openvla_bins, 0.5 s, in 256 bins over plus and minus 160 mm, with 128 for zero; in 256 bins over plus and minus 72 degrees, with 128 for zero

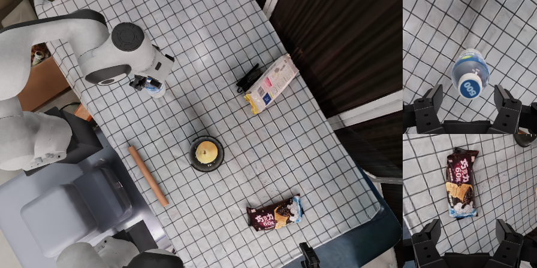R 304 358 1111, -11 -44 89, -18 -87 -45, 65. L -161 -184 1154, 0 9 100, -47 88 -8, 60. Camera 1347, 0 -10 -100

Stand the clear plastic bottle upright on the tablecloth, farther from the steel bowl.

128 128 128 128 128 128 195 113 88 85 128 128 128 179
